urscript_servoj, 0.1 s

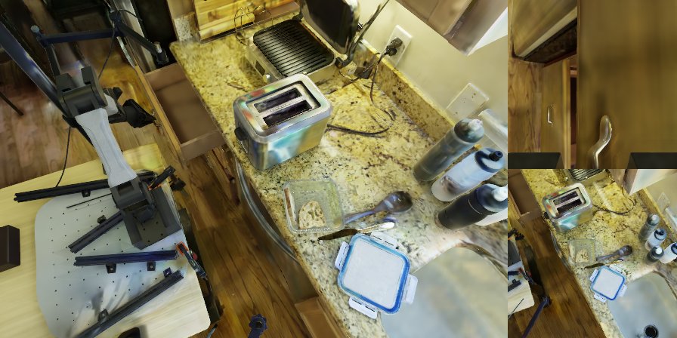R joints 87 143 74 11 34 -22, 132 443 -124, 58 41 -70, 77 0 63, 12. Camera 156 -398 826, 22 40 -89, 88 -48 0
servoj([1.5166, 2.4950, 1.2898, 0.1948, 0.5867, -0.3782])
rq_move(212)

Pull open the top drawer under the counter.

servoj([1.5096, 2.4978, 1.2854, 0.2074, 0.5933, -0.3966])
rq_move(255)
